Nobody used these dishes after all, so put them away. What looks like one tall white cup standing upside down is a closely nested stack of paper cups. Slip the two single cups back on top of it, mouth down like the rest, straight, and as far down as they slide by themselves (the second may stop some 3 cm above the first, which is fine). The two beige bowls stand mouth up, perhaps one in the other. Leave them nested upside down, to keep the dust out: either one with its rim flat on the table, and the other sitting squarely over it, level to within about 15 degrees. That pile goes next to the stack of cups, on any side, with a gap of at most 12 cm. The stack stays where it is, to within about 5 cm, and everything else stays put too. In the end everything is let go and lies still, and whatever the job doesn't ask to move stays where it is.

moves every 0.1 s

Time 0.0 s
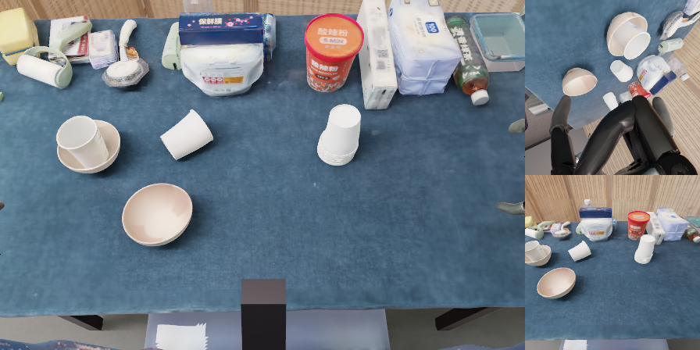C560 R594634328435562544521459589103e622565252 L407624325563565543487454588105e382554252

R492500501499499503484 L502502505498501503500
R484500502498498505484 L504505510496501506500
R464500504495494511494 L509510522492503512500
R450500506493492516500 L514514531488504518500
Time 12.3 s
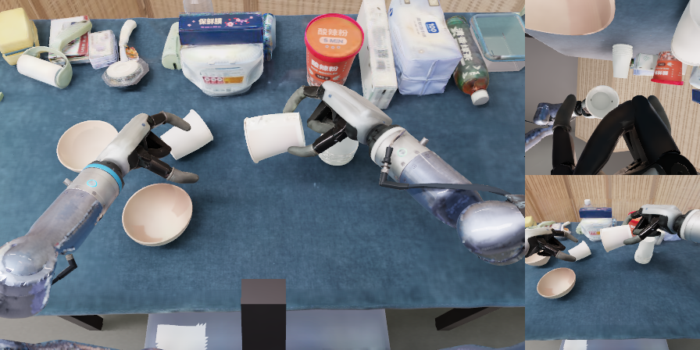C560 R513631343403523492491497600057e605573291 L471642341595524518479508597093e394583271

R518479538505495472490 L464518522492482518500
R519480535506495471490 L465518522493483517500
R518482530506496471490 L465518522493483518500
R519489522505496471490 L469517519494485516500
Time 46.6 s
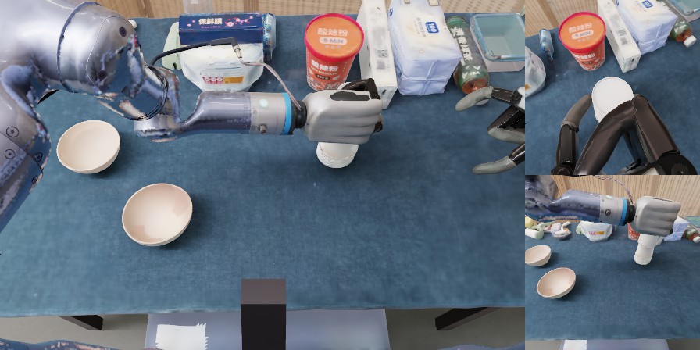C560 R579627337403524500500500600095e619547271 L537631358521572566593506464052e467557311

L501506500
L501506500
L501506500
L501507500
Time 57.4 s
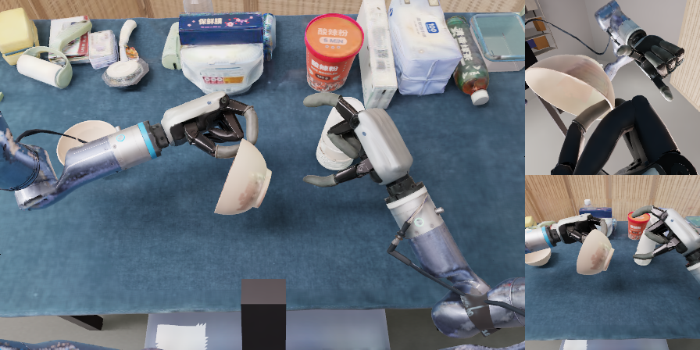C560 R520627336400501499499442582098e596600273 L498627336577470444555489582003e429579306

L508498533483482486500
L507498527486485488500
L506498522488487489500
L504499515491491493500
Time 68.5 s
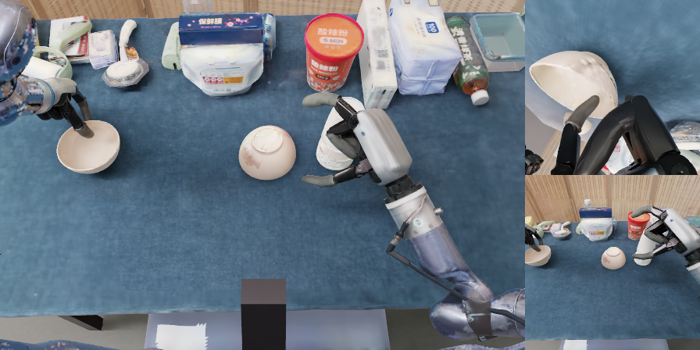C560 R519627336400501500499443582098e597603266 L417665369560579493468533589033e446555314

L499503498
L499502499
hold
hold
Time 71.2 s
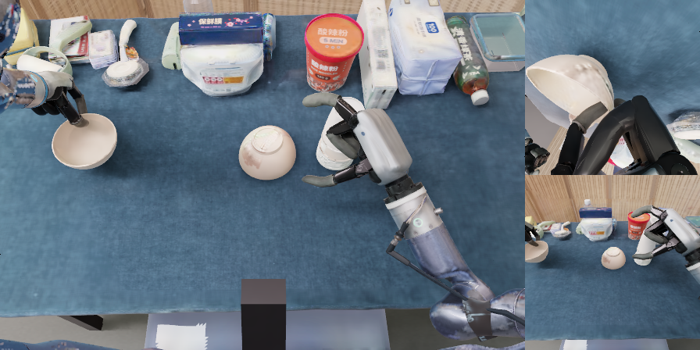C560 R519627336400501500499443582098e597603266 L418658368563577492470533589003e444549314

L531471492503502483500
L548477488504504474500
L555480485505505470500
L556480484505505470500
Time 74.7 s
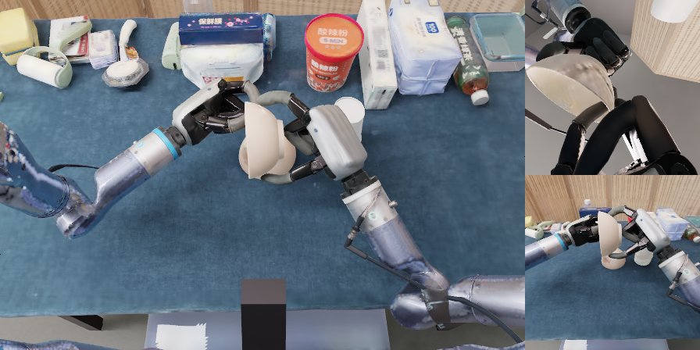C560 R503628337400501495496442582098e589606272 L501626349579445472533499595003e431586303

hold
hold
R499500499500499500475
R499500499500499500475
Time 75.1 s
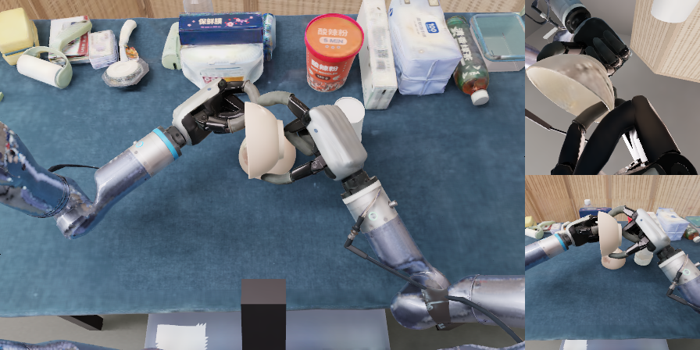C560 R503628337400501495495442582097e589606272 L501626349579445472533499595003e431586303

R499500499500500500482
R499500499500500500482
R499500499500500500482
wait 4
L500500499500500500540
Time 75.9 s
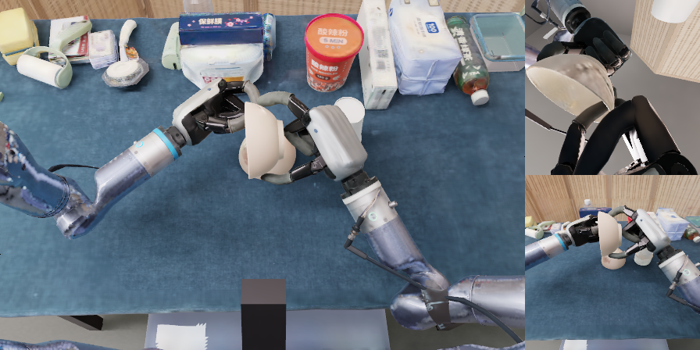C560 R503628337400501495495442582097e589606272 L501626348579445472533499594007e431586303

L500500499500500500540
L500500500500500500525
R503499503 L499500501500500500506
R503499503
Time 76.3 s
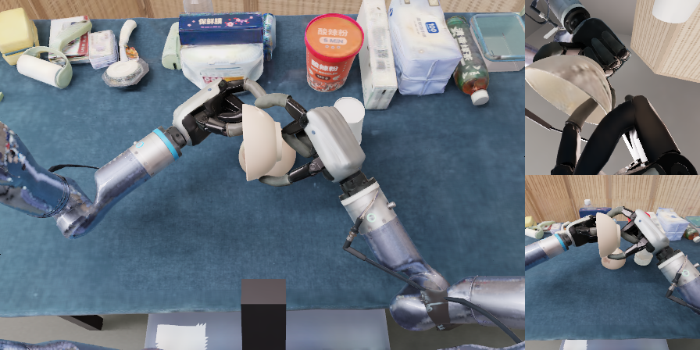C560 R502628336400501494495442582097e589606272 L501626348579445472533499594033e431586303

R502499502
R502500501
R501500501
hold
L493500501
L487500502
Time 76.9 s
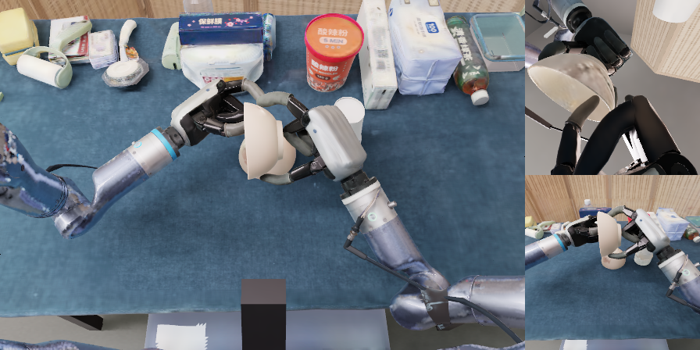C560 R503628337400501495495442581097e589606272 L500626348579445472533500594033e430586303

L472499504
L460498505
R500502500500499496490 L449495503
R500503500501499493490 L445491499
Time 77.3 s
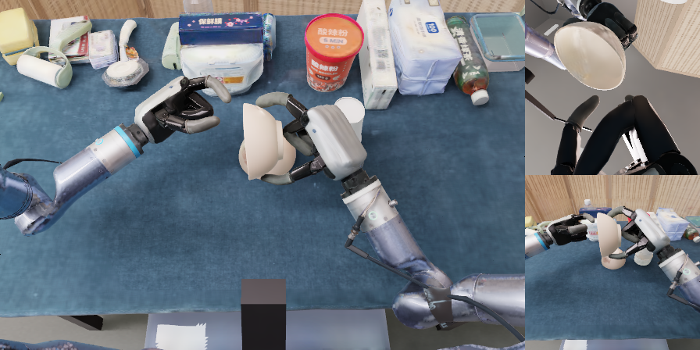C560 R503628337400505494493442581097e591604273 L483624349578444472533500594033e423586300

R500507499502498485490 L451490499
R499510499503497478490 L459492499
R500512499503497474490e524474513 L474495499
R499513499503497472490e521474513 L483497500
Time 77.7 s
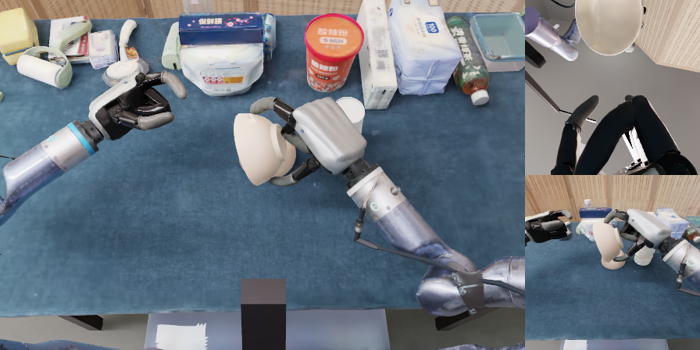C560 R503633337408538494471443577097e598597276 L469622349579445472533500594033e416585297

R498514500502496471490 L493498499
R498513503502496471490 L497499500
R499512510502496472490
R498512513502496472490
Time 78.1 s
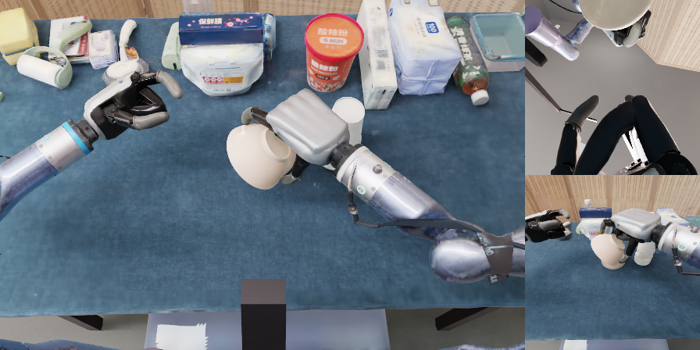C560 R504639340430571493448455573097e603590280 L468621348579445472533500594033e415585296

R498512519502496472490
R496511521501496474490
R497512527502497473490
R498513530503497472490
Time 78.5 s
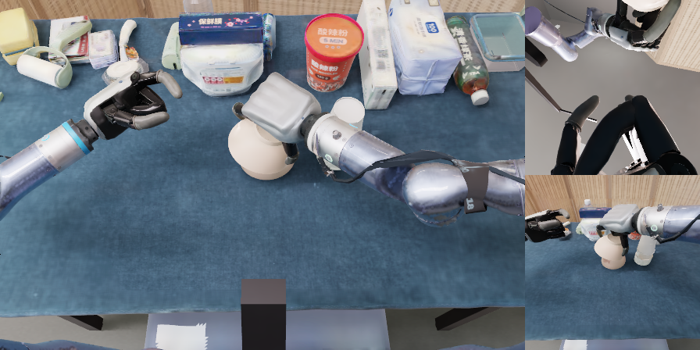C560 R503645351471596496428481567097e593578298 L468621348579445472533500594033e415585296

R500516529502498474490
R501517527503498476490
R501523517502498484490
R500527508501499492490
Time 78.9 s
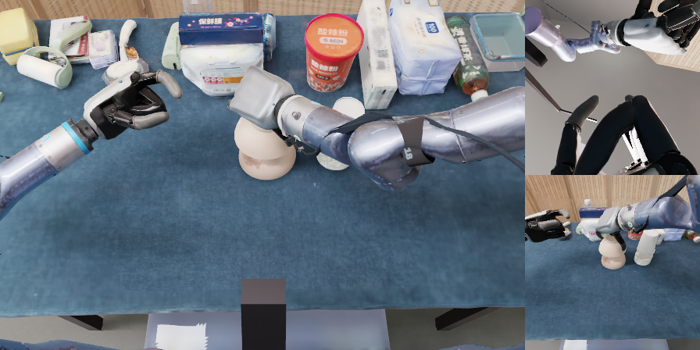C560 R504650361497600500424498565097e578568310 L468621348579445472533499594033e415585296

R500526500499500497490
R498518498
R499510498
R500505498
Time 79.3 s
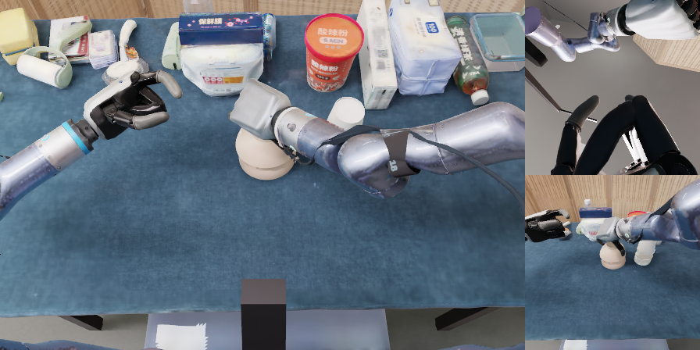C560 R504658361500600499424500565097e575573309 L468621348579445472533499594033e415585296

hold
R500502499
R500501499
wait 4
R501503499
R502505499
R502504499
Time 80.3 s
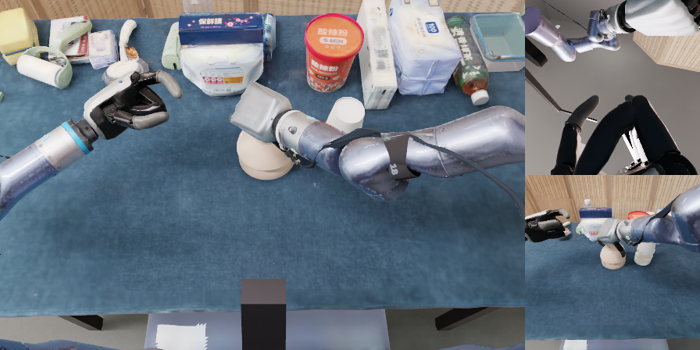C560 R504659361500600499424500565097e575574309 L468621348579445472533499594033e415585296

hold
hold
hold
R499500500500500500514 L500500500500500500540
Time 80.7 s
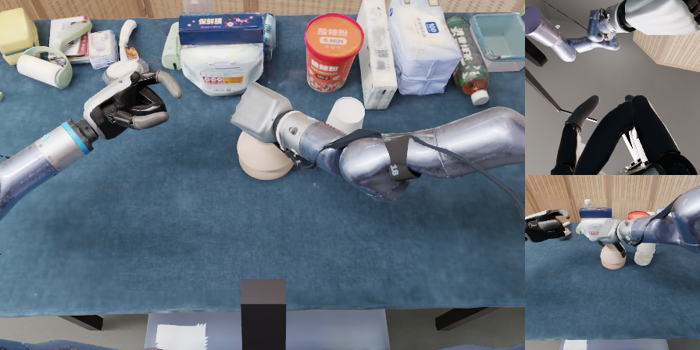C560 R504659361500600499424501565097e576574309 L468621348579445472533499594043e415585296

R499500500500500500510 L500500500500500500540
R500500500500500500509 L500500500500500500540
L500500500500500500533
L500500500500500500521
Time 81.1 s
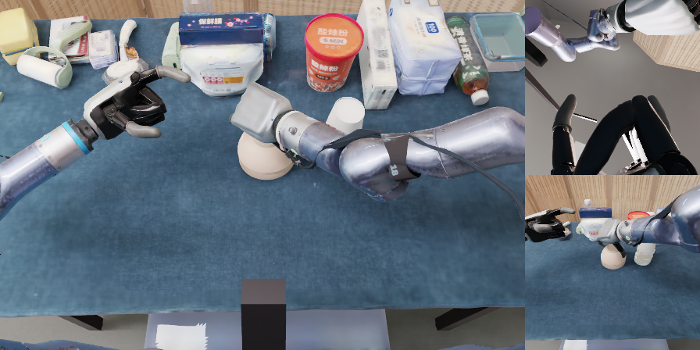C560 R504659360500600499424500565098e576574309 L468621348579445472533499594092e415585296

L500500500500500500508
hold
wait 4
R500493500
R500487500
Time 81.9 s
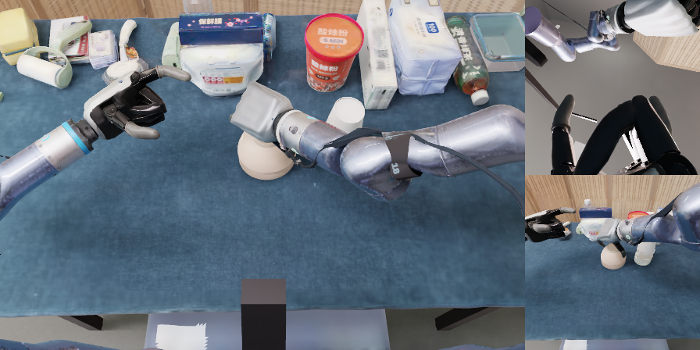C560 R504658360500600499424501565098e576572309 L468621348579445472533499594097e415585296

R501474500
R501466500
R511468494
R522475486
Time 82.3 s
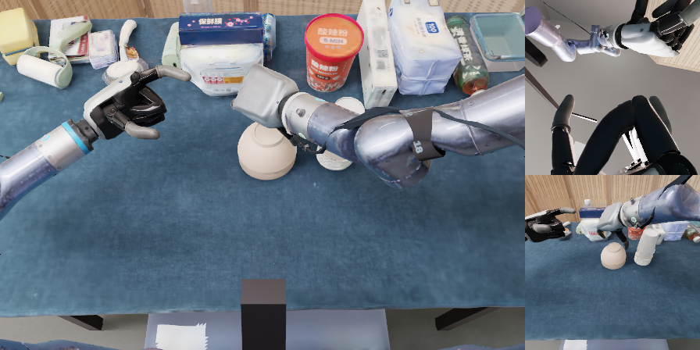C560 R507646358500600499424500565098e580562310 L468621348579445472533499594097e415585296

R535479477
R542478474
R538482476
R531485480
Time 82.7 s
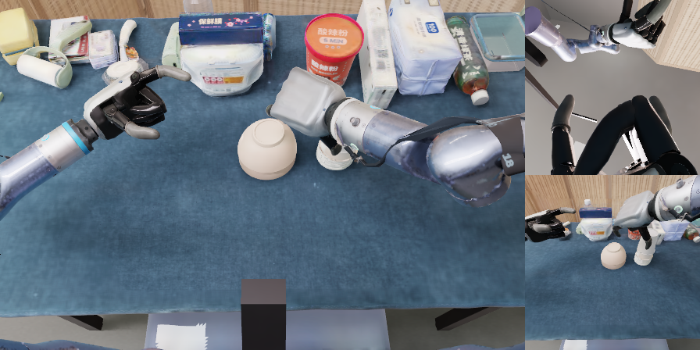C560 R522639348500600499424501565098e593555304 L468621348579445472533499594097e415585296

R520489487
R513493492
R506497496
R502499499
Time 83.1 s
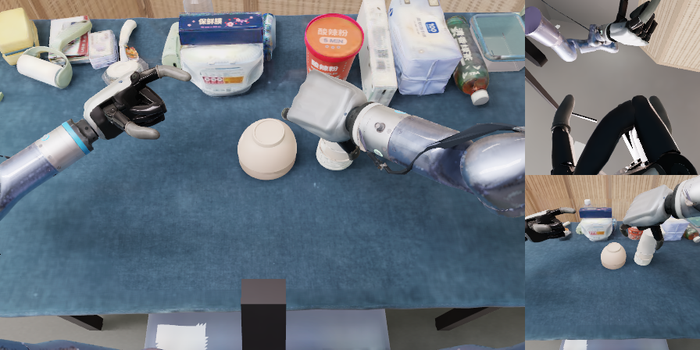C560 R527636345500600499424501565098e598552301 L468621348579445472533499594097e415585296

hold
hold
hold
hold
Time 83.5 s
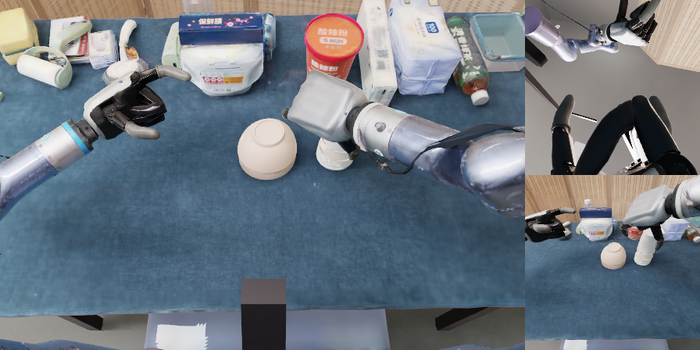C560 R527636345500600499424501565098e598552301 L468621348579445472533499594097e415585296

hold
hold
hold
hold
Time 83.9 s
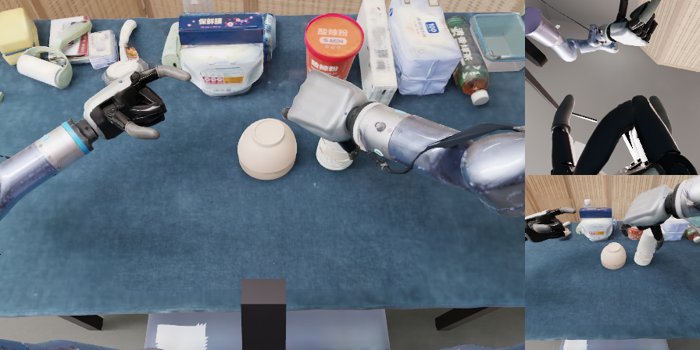C560 R527636345500600499424501565098e598551301 L468621348579445472533499594097e415585296

hold
hold
hold
hold
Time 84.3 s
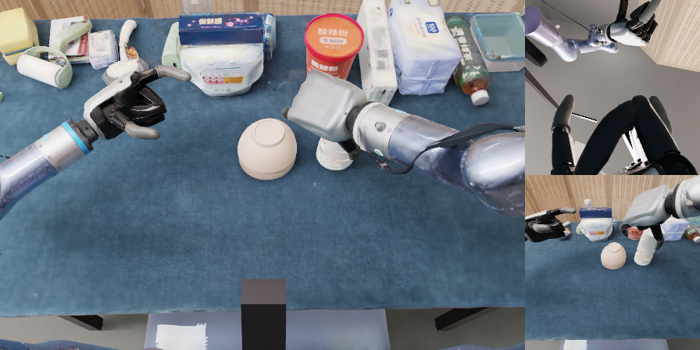C560 R527636345500600499424501565098e598551301 L468621348579445472533499594097e415585296

done
